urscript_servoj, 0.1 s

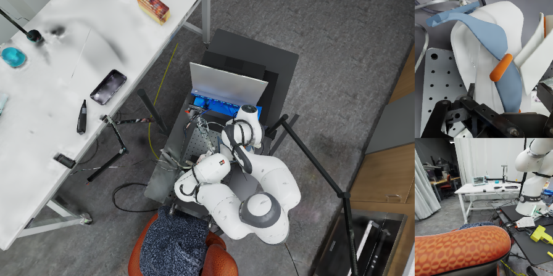R joints -124 -51 -87 -162 -63 104 -73, -109 -204 54, -6 41 -91, -19 89 41, 88. Camera -43 61 1273, 9 -23 -97, -94 -34 0
servoj([-2.1682, -0.8837, -1.5241, -2.8324, -1.1003, 1.8126, -1.2712])
rq_move(0)

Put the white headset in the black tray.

servoj([-2.1449, -0.8749, -1.5559, -2.8336, -1.1271, 1.8375, -1.2376])
